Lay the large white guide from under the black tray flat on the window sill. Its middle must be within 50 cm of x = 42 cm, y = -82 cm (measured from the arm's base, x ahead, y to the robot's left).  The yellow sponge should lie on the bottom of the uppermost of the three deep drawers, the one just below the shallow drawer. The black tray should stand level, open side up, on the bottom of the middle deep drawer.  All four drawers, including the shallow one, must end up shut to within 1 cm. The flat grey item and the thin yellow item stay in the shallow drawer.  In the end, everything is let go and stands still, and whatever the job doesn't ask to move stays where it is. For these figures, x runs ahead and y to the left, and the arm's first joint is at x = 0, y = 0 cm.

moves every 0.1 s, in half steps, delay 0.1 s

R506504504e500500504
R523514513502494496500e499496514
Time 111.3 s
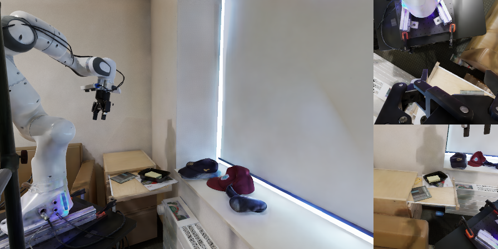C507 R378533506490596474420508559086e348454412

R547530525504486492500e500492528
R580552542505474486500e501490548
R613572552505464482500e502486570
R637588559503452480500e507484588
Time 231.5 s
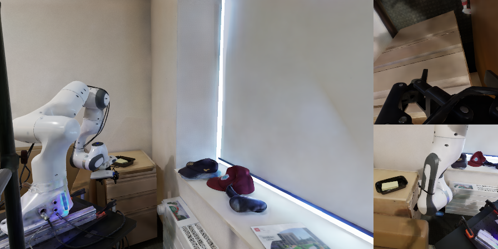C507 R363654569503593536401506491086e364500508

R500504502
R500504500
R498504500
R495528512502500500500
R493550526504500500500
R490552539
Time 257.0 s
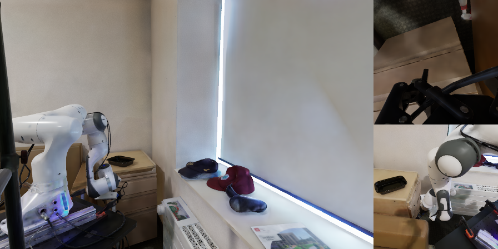C507 R363693570496593535401499489085e356539514

R496518504e480528495
R500510506e490518497
R502504508
R502502508
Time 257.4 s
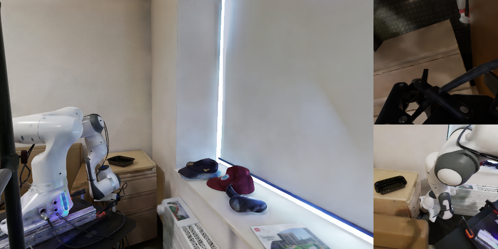C507 R362695569495594534401499488085e353542513

R502500508
R502500508
R502500506
R502502504
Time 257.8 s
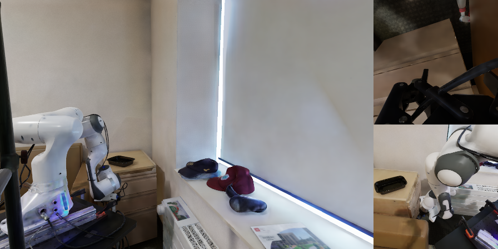C507 R362695570495594535401499488085e353542513

hold
hold
hold
hold
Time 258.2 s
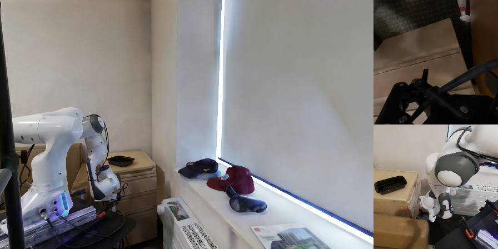C507 R363695571495594535401499488085e353543513

R495514512
R489530525
R488532533
R488530535
R488522535
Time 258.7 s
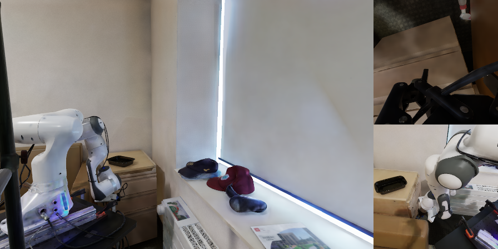C507 R361698574495593536401500487085e353545513

R490514537
R492510536
R494508534
R497506524
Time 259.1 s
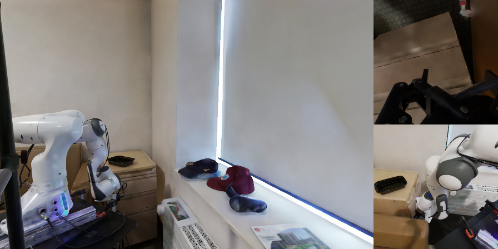C507 R359699578495593536401500487085e355547512

R499506514
R515506513
R529506514
R543504520
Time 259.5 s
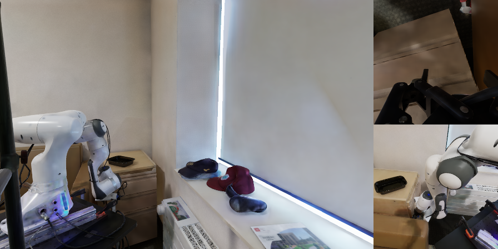C507 R359699580495593536401500487085e357548513

R551502525
R554502527
R560500531
R562498531
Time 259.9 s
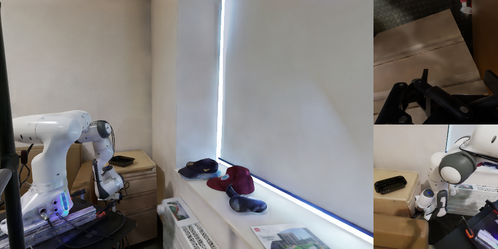C507 R361699581492593535401496486085e364548513

R562498531500504494500
R567496518499506490500
R574494506499506490500
R580492494499506488500e520478503
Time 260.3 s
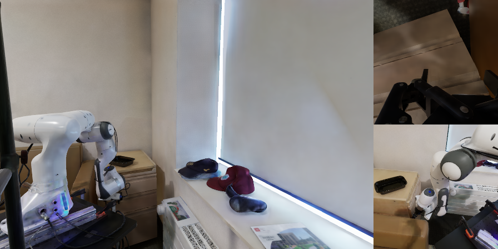C507 R361700581490593535401495486085e368548512

R587490481497506488500
R596488461493506486500
R605486440487506485500
R614486422481508483500
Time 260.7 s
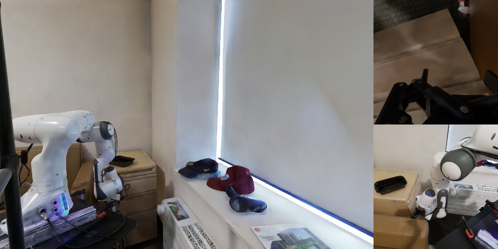C507 R362700580490593536401495486085e368548512

R619484409477508483500
R623482403475508481500
R625480401475506481500
R627478399473506481500
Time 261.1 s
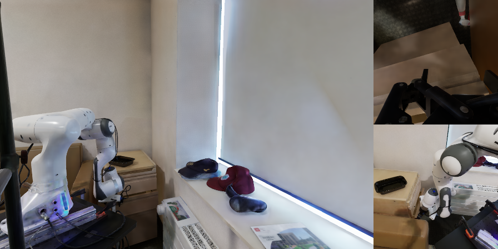C507 R366700570492595530401496487085e369544513

R627476399473504479500
R614476424477504481500
R603476448483504483500
R558476461487504483500
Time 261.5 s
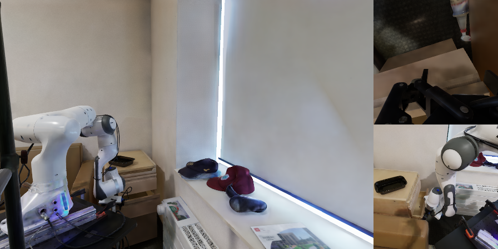C507 R372699559494597522401496488085e371540513

R516476467491504484500
R501452476491500486500
R487430481493498490500
R496412508496492496500
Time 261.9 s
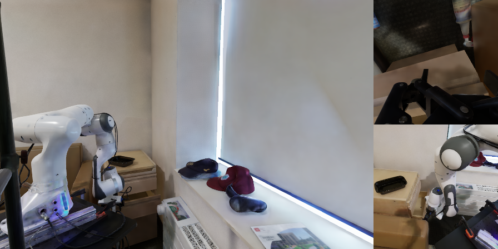C507 R372698556498598520401500486085e368536514

R512402531498486500500
R533418556498478500500
R546438574498472502500
R553458591500466504500
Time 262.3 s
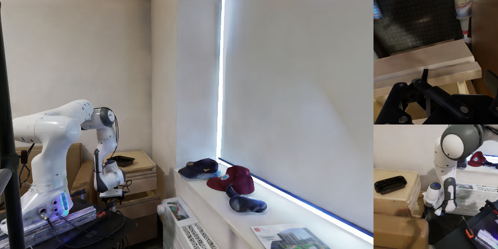C507 R373689562497598520402501480085e372529513

R556472605502464508500
R540480580502472506500
R519490553502482506500
R497500522502488504500
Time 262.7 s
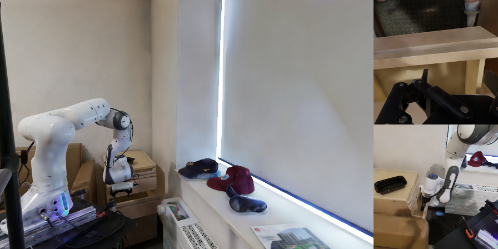C507 R383684574492598520405499467085e396528507

R476508507498490502500
R472504506498492500500
R478498509498492500500
R490494509
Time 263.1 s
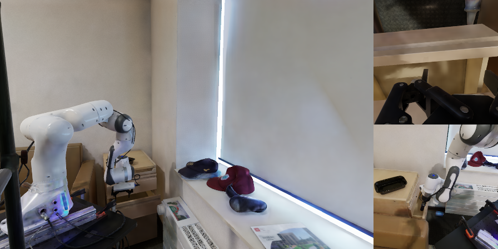C507 R381685575490597521406498465085e400530505

R500494504
R506496500
R508498496
R506498494
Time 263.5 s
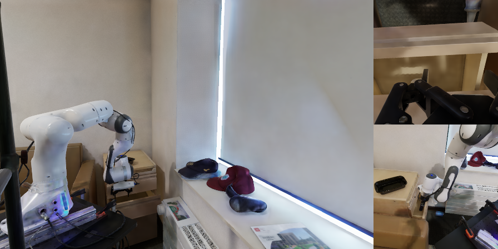C507 R380685577491598520407499462085e399531505

R504498496
R498498496
R496498496
R494498494
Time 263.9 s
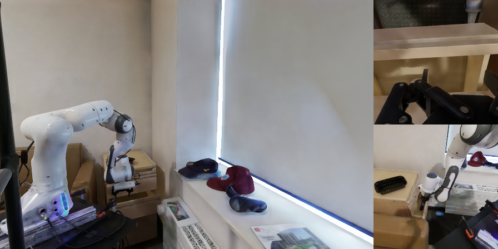C507 R382685577491597520407499463085e400531505

R494498494
R496498494
R500498496
hold
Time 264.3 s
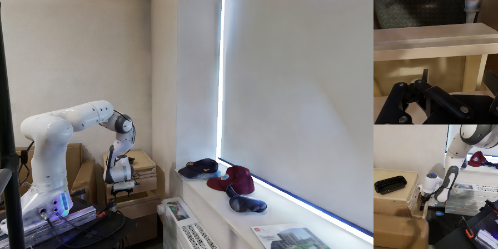C507 R381685576490598520407498463085e400530505

hold
hold
R502496500
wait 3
R507520510502498500500
R509546522502496500500
R514570531504494500500
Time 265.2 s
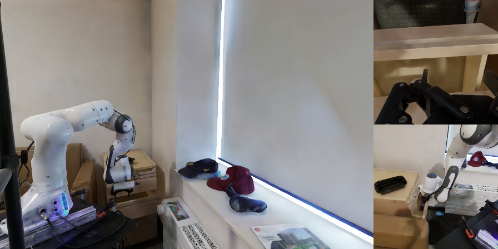C507 R381685576490598520407498462085e400531505

R512590541504494500500
R520590531504496500500
R529584518502496500500
R538560500500498498500
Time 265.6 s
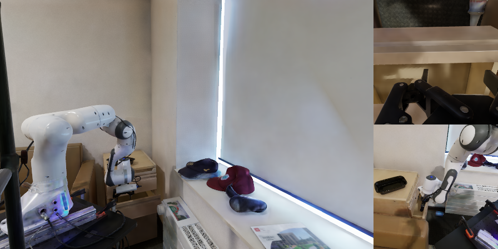C507 R383693578490598519409499459085e402538504

R545538487498500498500
R554524469496502496500
R563520450492502494500
R570518428490502495500
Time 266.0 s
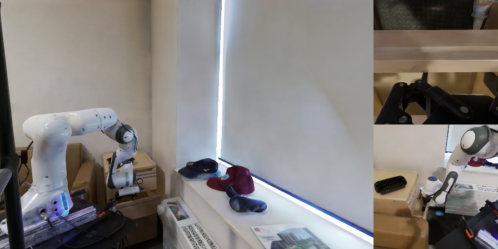C507 R389696577490598519409499458085e405542501

R577514408488502493500
R584510395485500491500e527466486
R588506389483500491500
R588500389485500491500
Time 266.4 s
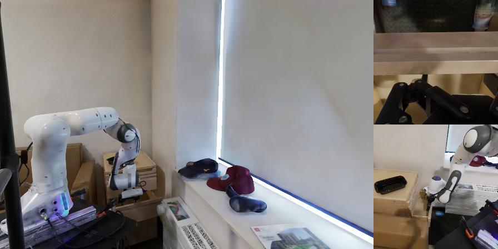C507 R397697568492599514409499458085e408540499

R584496391485500491500
R584494391485500491500
R582494393485500491500
R562494420490500493500
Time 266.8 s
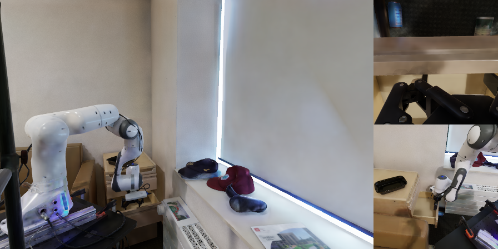C507 R409698553495600507409499459085e413536497

R541494448494500494500
R519450475496510496500
R504406492496522496500
R494364502496538498500
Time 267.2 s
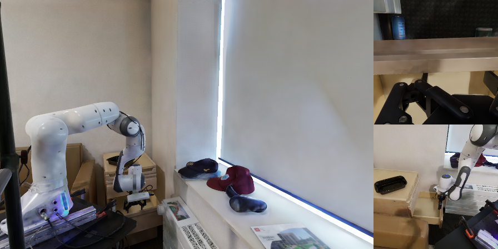C507 R413694548496600505407499462085e414529495

R486336509496550498500
R469324516498568502495
R453324521500580506495
R439332523505592510490
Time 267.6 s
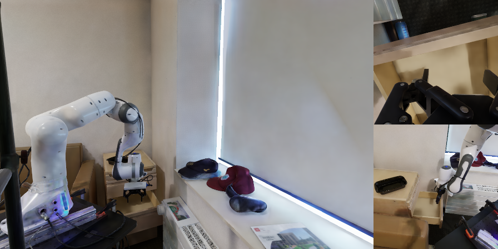C507 R411675552497600507401498485082e412514494

R433342528507596512495
R432348532509600512490
R432350540511602511495
R432350546513604511488
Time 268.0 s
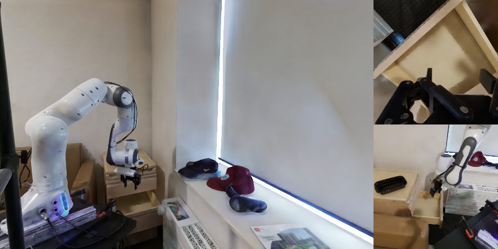C507 R403653557495599512405491531072e405494491

R435348550515604511493
R433348554517604511489
R431350556517604511495
R424362568519604511489
